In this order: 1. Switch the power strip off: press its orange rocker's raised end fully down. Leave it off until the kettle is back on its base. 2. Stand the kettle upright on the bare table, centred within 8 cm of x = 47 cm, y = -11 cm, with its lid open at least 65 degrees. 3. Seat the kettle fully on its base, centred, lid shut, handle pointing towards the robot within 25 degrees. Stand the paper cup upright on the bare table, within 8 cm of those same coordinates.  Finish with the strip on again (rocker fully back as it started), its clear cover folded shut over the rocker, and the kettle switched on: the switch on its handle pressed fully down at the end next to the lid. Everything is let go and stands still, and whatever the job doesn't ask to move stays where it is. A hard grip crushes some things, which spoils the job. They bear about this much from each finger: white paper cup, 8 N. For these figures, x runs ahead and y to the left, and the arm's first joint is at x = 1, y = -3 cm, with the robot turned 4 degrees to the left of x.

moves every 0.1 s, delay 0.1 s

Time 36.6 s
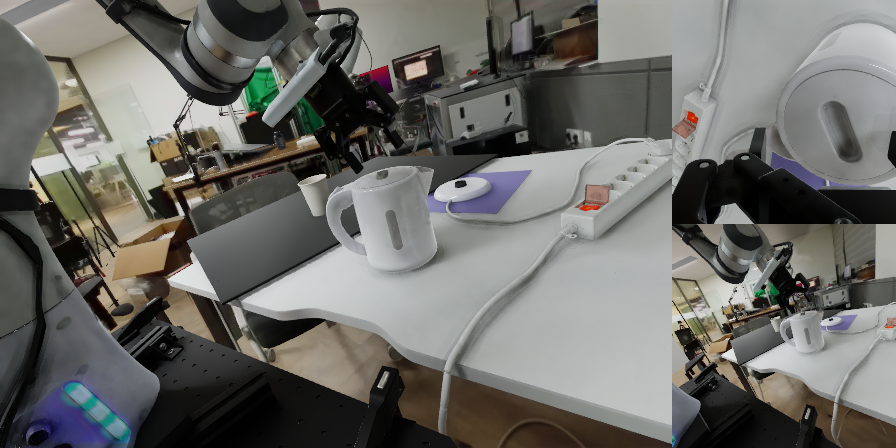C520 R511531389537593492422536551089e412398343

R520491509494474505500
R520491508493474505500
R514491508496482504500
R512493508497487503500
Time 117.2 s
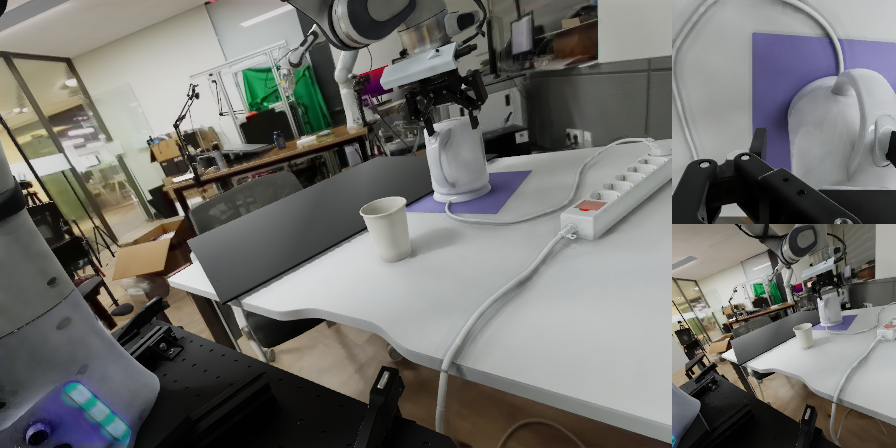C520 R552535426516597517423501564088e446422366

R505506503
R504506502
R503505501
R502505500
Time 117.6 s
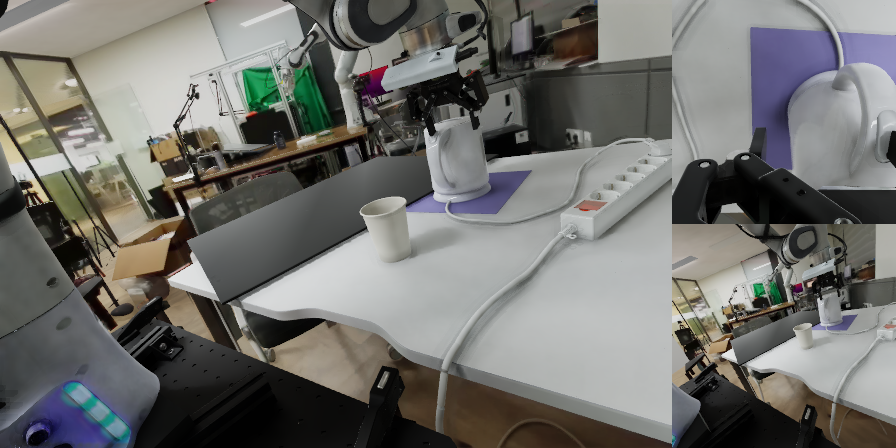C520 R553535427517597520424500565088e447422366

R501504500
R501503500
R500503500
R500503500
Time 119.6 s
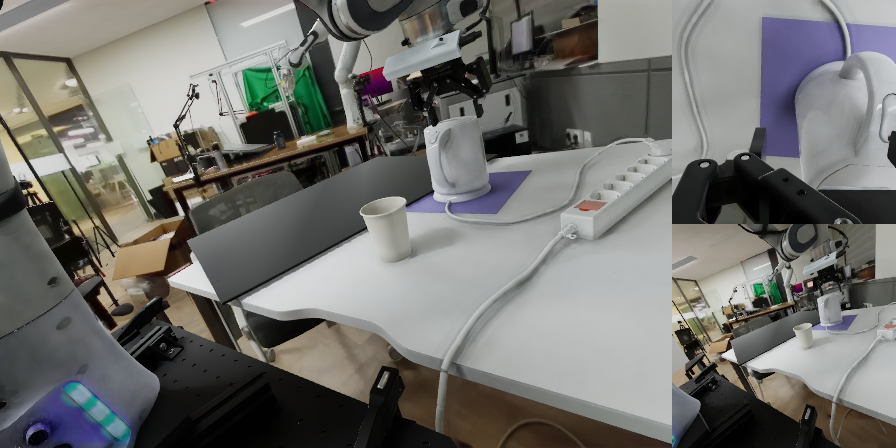C520 R555527426519596520423502564088e445419364

R476462484500502504500
R478474486499502504500
R482483489499502503500
R484487491499502503500
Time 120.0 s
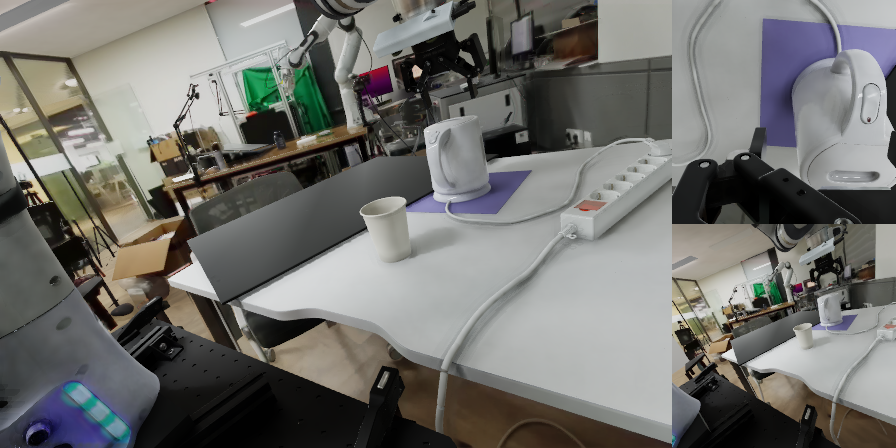C520 R552520424518596521423501563088e442414360

R486488492499502503500
R487487492499502502500
R488486493499502502500
R488486494
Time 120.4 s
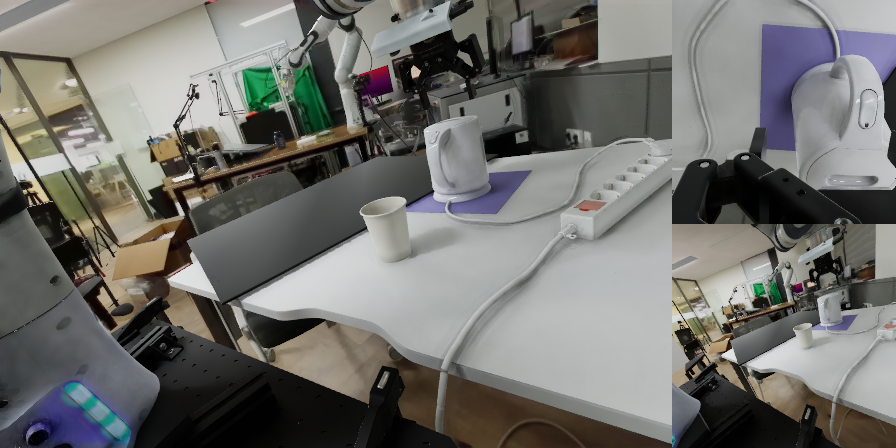C520 R551520423518596519423501564088e442413360

R491489496
R495494497
R498498498
hold
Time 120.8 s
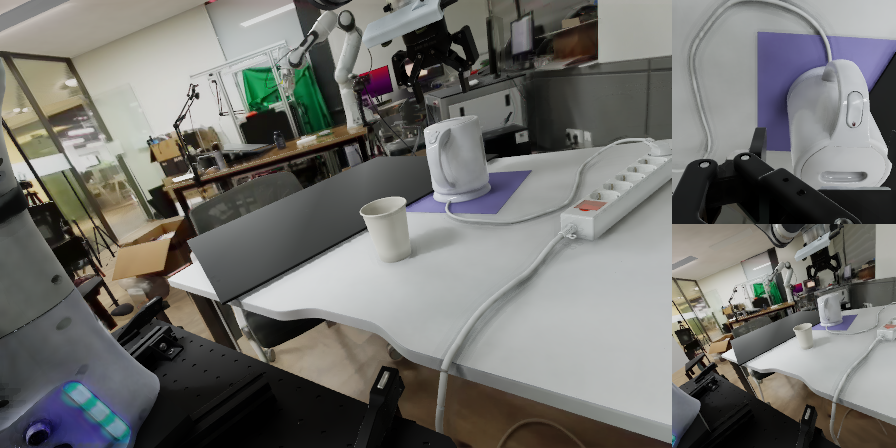C520 R548516422516597520424500565088e440411357

R502503501
R503502502
R503502502
R503502502
R504502502
R504502502
R504501502
R504501502
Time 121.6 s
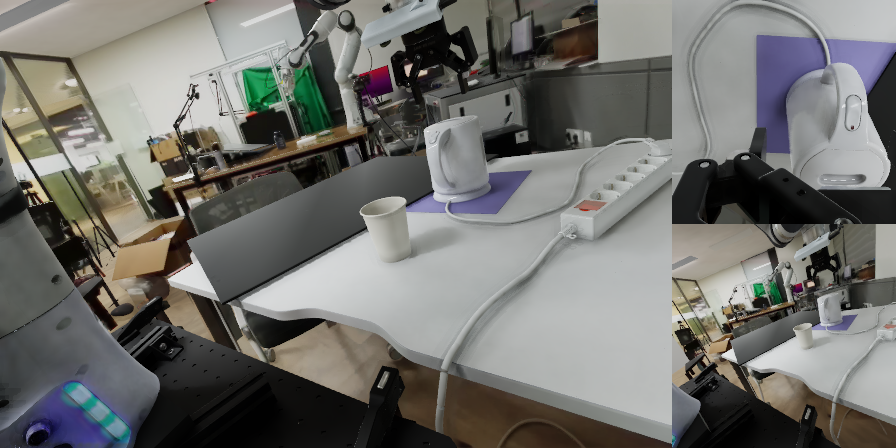C520 R548517421516597519424500565088e440410357

R504500502
R504500502
R503500501
R502500500
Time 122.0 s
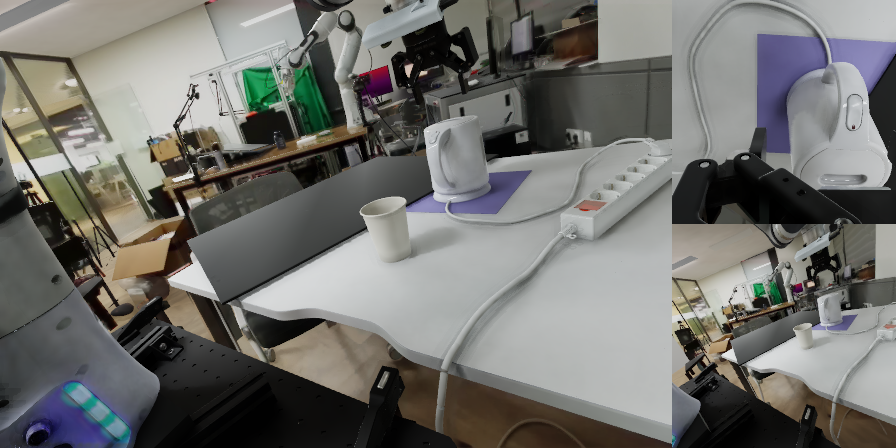C520 R548517422516597519423500564088e440411357

hold
hold
hold
hold
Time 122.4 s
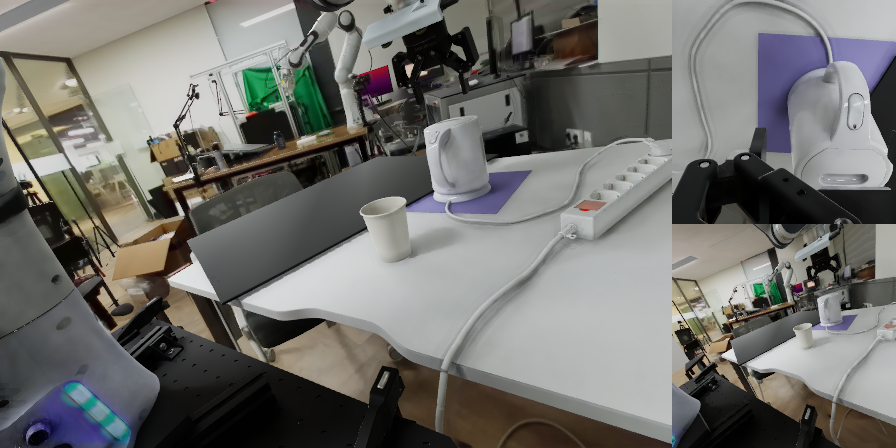C520 R548517422517597519424501564088e440411357

hold
hold
hold
hold
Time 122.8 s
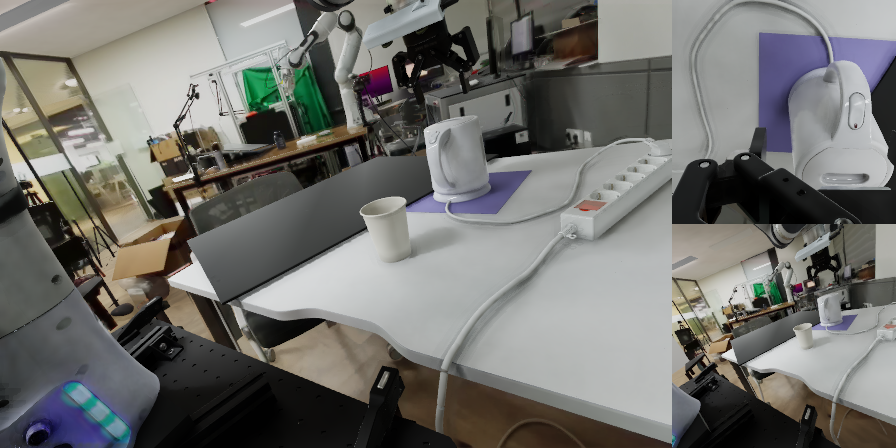C520 R549517422517597519424501565088e440411357

hold
hold
hold
hold
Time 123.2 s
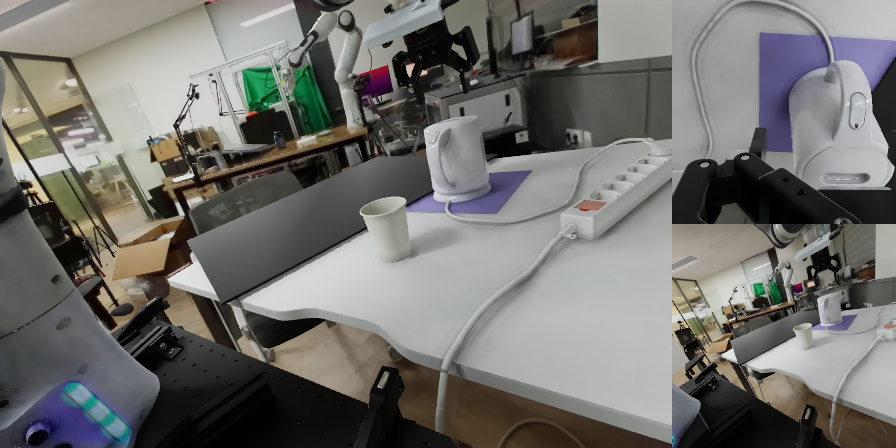C520 R549517422517597519424501565088e440411357

done
